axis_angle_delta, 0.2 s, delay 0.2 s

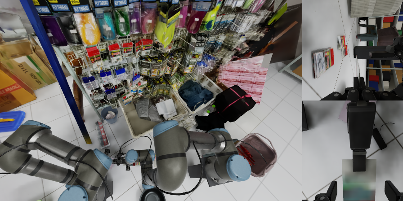R 164 197 133, 2 17 -98, 99 -17 -1, 77. L 168 230 114, -16 -97 -17, -3 -17 99, 3. Camera 49 112 1250, 53 -16 -84, -16 -98 8

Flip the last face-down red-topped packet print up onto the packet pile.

right position: -0.4 -2.0 2.9; rotation: 0.08 0.19 -0.98 1.9; gripper: 7.7
left position: 0.0 0.0 0.0; rotation: -0.16 -0.97 -0.17 1.9; gripper: 0.0
